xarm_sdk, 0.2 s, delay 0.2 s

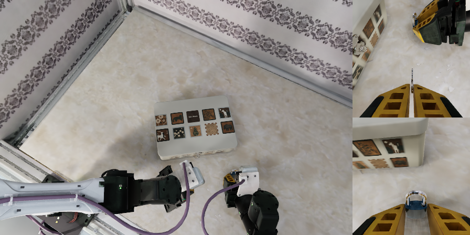R 310 -116 33, 62 47 -62, 58 -81 -4, 23. L 215 -6 84, 45 -55 -71, -62 -76 19, 1. Camera 164 12 752, 30 16 -94, 49 -87 1
right.set_servo_cartesian([309.7, -116.2, 32.7, -175.9, -51.4, 32.1])
right.set_gripper_position(210)
left.set_servo_cartesian([215.1, -6.3, 84.3, 164.9, -43.0, -28.8])
left.set_gripper_position(11)

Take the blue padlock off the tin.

right.set_servo_cartesian([322.8, -153.0, 32.7, -179.7, -68.1, 42.5])
right.set_gripper_position(149)
left.set_servo_cartesian([268.2, -69.0, 91.9, 171.9, -59.7, -38.9])
left.set_gripper_position(0)
